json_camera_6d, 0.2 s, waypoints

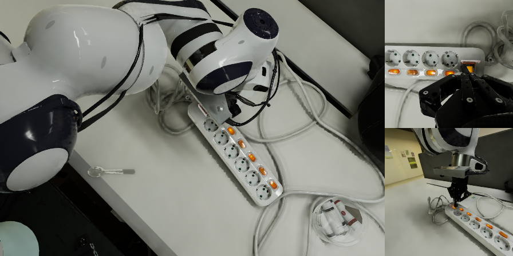R 50 -48 1020, -21 39 90, -61 -77 20, 0. Camera 1039, 0 -26 -97
{"arm": {"position": [0.050, -0.048, 1.020], "rotation": [-0.768, 0.503, -0.396, -0.606, -0.770, 0.198], "gripper": 0.000}}

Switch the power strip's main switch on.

{"arm": {"position": [0.046, -0.059, 1.024], "rotation": [-0.770, 0.509, -0.385, -0.597, -0.787, 0.155], "gripper": 0.000}}
